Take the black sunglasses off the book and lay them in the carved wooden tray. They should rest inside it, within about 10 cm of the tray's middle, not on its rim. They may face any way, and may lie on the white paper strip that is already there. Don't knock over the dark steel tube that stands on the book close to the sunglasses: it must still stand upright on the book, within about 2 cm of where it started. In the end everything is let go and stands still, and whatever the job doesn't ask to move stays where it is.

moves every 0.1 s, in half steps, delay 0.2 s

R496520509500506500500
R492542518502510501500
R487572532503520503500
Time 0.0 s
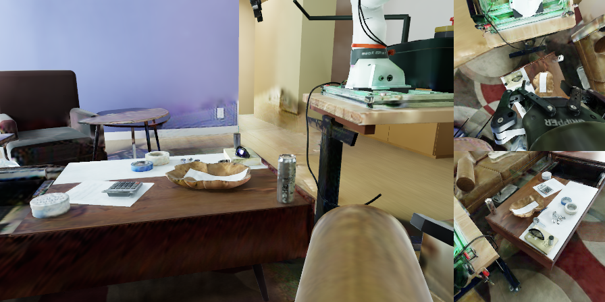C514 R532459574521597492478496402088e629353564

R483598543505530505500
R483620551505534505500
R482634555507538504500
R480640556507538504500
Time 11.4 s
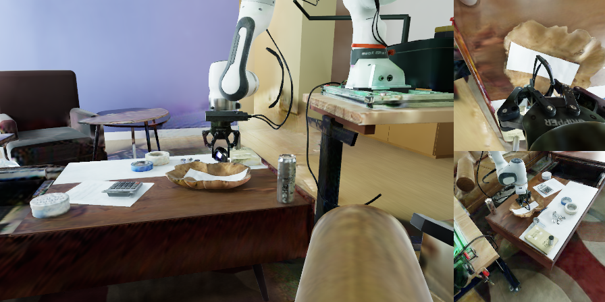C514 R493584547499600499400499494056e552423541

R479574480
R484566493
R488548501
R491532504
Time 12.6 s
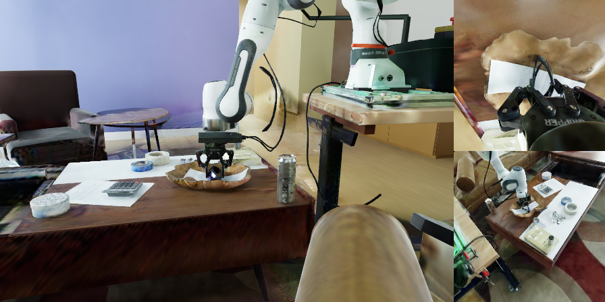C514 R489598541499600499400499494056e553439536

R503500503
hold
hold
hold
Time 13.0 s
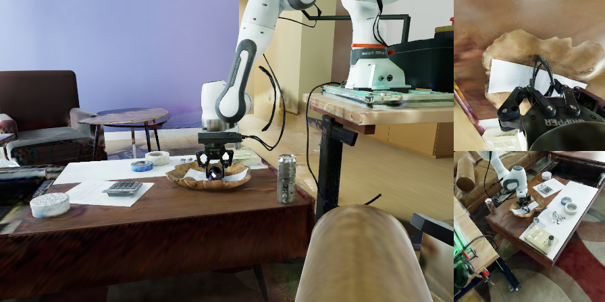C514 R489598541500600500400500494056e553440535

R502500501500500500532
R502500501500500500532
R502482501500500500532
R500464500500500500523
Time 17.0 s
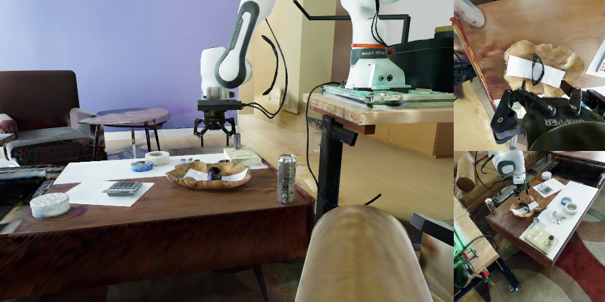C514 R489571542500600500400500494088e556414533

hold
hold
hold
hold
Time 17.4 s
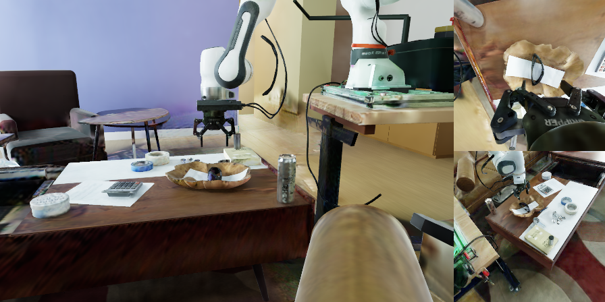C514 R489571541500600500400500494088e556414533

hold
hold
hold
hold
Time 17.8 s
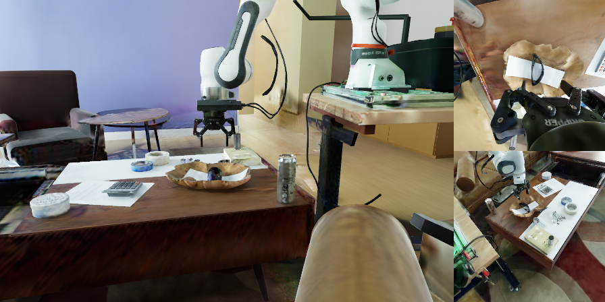C514 R489571541500600500400500494088e556414533

hold
hold
hold
hold
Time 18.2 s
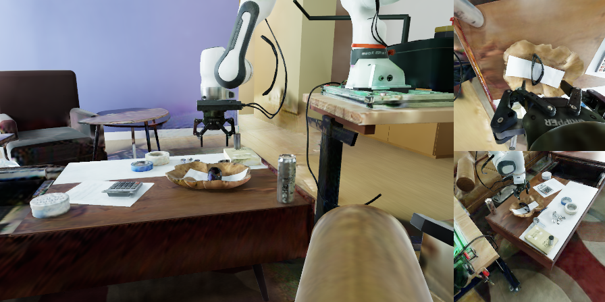C514 R489571541500600500400500494088e556414533

done
